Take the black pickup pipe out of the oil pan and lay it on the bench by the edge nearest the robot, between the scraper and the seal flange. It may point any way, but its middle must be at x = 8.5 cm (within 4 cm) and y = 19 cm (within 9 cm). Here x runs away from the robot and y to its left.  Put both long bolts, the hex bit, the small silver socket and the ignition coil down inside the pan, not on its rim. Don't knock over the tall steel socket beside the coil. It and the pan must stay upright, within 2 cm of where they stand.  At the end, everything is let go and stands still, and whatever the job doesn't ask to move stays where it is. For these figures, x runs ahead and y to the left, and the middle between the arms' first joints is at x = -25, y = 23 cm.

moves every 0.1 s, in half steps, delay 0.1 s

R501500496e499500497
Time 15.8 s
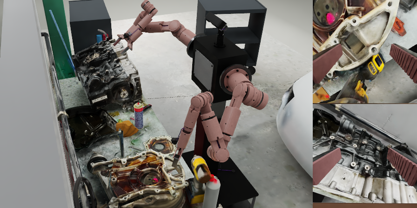C534 R436726731429563470440467573081e462716789 L523776530476596490532518593083e570748517

R509506480496496492500e497504490
R518510462494490487500e498508482
R529512445492486482500e494510475
R541512430489482477500e493510466
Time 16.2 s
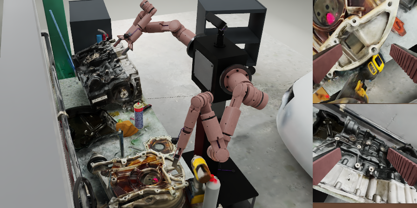C534 R438727726433566466436471571081e462716787 L523776530476596490532518593082e570748517

R552514417489478472500e494510457
R562514406488476468500e493510449
R574512397490474464500e494506440
R586508393491472461500e496502435
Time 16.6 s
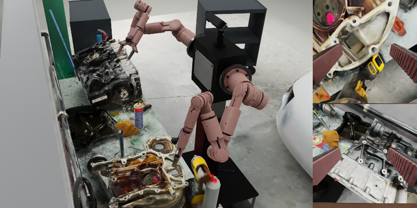C534 R449729708455574451421492560081e460717778 L523776530476596490532518593082e570748517

R599506391494472459500e498498429
R609506393498472459500e502494424
R617506396502472458500e505490421
R623508402506474460500e509486418
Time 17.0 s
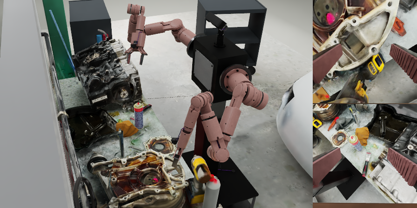C534 R470731685489581442412519543081e460716763 L523776530476596490532518593082e570748517

R625512409512476462500e514480416
R626518416517480466500e518472415
R623526426522484470500e524466417
R616536434526488475500e528462417
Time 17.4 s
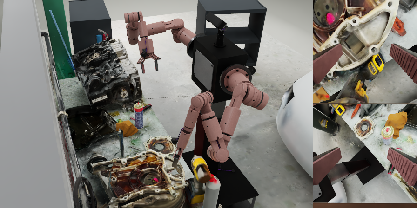C534 R495734666521585451414539531081e463712746 L523776530476596490532518593082e570748517

R604546442530494483500e534458419
R589556449531500490500e538454425
R570566453531506496500e542454430
R549572458530510505500e547454434
